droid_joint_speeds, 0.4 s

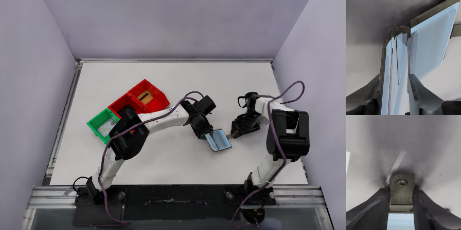R joints -4 102 60 -48 -1 65, 280 -286 15, -1 2 -100, -93 -36 0, 20. L joints -56 127 100 -39 7 -78, 252 -150 54, 14 -40 -91, 34 -84 42, 19. Camera -166 12 948, 51 0 -86, 0 -100 0

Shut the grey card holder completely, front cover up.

[0.00, 0.00, 0.00, 0.00, 0.00, 0.00, 0.91, -0.01, 0.15, 0.29, -0.27, -0.04, 0.00, 0.79]
